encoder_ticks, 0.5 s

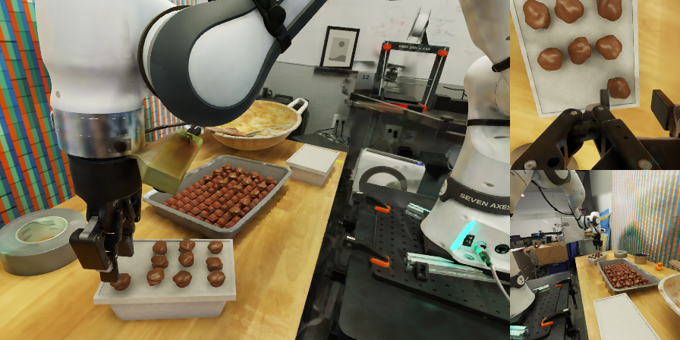R joints 23 38 23 -96 -17 133 28, 490 475 110, -1 3 -100, -43 90 3, 42. Camera 213 680 414, 35 -83 -43, -90 -43 9
2313,2483,2315,951,1850,3557,2371,42

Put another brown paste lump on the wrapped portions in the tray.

2328,2500,2302,974,1835,3535,2386,41
